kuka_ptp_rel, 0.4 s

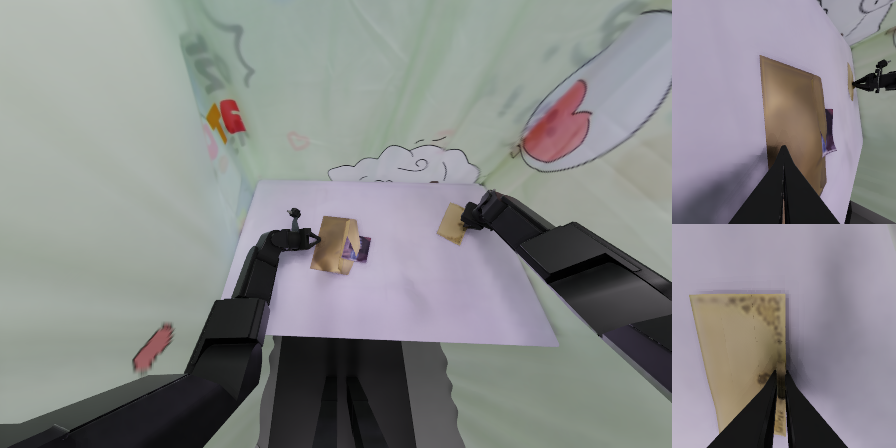R joints -31 36 36 -50 -62 -30 55, 570 -465 14, 14 -11 -98, -55 -83 1, 8. L joints 6 -3 1 68 45 -25 -61, 506 92 20, 31 -73 -61, -22 -68 70, 0. Torso joints 27. Base. Camera 218 27 629, 50 0 -87, 0 -100 0

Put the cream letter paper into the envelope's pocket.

R: PTP_REL {A1 -0.22, A2 0.08, A3 -0.26, A4 0.03, A5 -0.06, A6 -0.02, A7 -0.15}
R: GRIP(0.0)
L: PTP_REL {A1 -0.09, A2 0.00, A3 0.01, A4 0.10, A5 0.00, A6 0.01, A7 -0.01}
